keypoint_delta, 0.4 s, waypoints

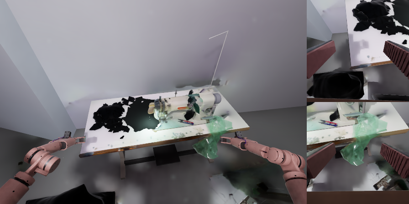R 442 734 513, -2 69 72, 100 4 0, 81. L -450 734 513, -1 69 72, 100 -1 2, 81. Base. Camera 889, 0 66 75, 100 0 0

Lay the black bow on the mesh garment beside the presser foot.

R500500500 L500499500500501499500501499 B519506483
